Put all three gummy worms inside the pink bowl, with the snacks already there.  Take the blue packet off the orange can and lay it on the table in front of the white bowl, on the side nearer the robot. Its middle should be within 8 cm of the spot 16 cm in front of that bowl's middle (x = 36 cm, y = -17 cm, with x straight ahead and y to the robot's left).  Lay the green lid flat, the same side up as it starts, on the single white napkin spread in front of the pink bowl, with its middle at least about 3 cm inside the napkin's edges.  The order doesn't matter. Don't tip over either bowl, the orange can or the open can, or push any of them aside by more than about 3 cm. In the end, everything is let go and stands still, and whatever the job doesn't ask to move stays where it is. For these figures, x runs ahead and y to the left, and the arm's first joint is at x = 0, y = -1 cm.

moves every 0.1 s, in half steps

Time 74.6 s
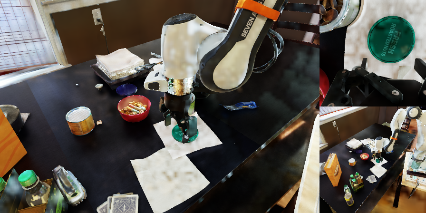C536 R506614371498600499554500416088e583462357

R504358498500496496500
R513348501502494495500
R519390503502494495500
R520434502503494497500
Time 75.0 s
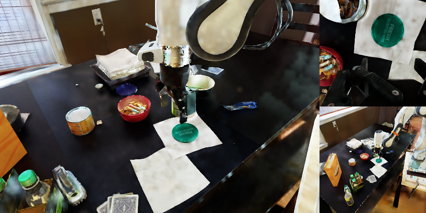C536 R505595371498600500554501416088e592453345

R519474498500494496500
R514496496498496496500
R507502497497496497500
R504500498495496498500
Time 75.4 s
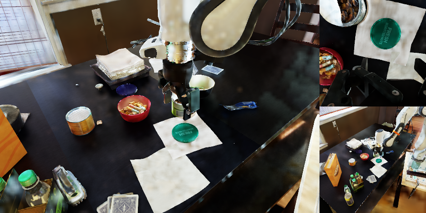C536 R508593371500600502555502416088e593452341

hold
hold
R494498501
R494496501
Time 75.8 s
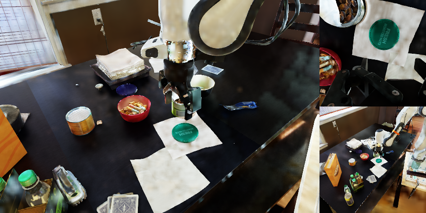C536 R508593371500600500556500417088e593452341

R494498501
R494498501
R496500500
hold
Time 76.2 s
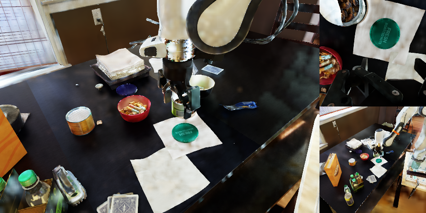C536 R508593371500600500556500417088e593452341

hold
hold
hold
hold
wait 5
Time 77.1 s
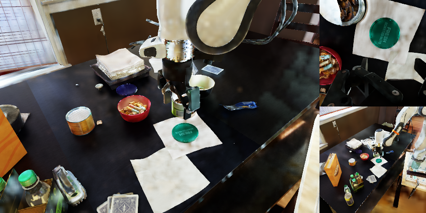C536 R507593370500600499556499417088e593452342

hold
hold
hold
hold
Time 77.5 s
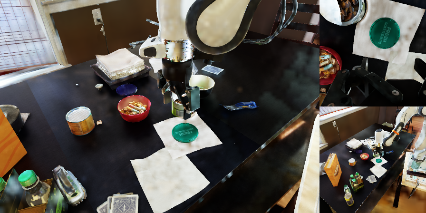C536 R507593370500600499556499417088e593452342

done
